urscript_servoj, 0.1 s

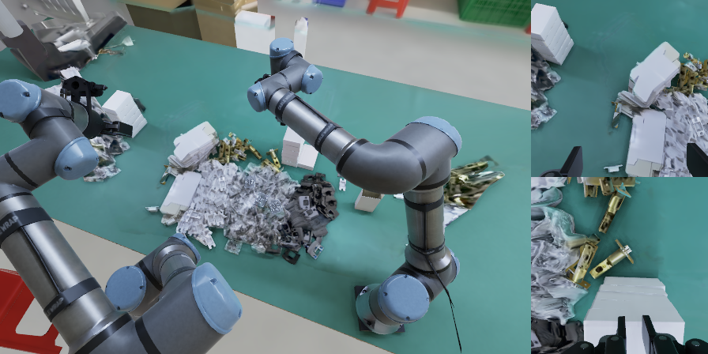R joints -52 -122 -65 -87 88 -38, 634 -56 225, -3 -6 -100, 97 -24 -1, 18. L joints -45 -53 -110 -86 69 42, 376 428 439, 49 -2 -87, -3 -100 1, 88. Camera -142 -27 1057, 53 3 -85, 3 -100 -2
servoj([-0.9000, -2.1273, -1.1322, -1.5143, 1.5417, -0.6617]) # right
rq_move(202) # right
servoj([-0.7903, -0.9222, -1.9170, -1.5053, 1.2036, 0.7268]) # left
rq_move(0) # left

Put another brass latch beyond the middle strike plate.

servoj([-0.8156, -2.2617, -1.1074, -1.4182, 1.5263, -1.0349]) # right
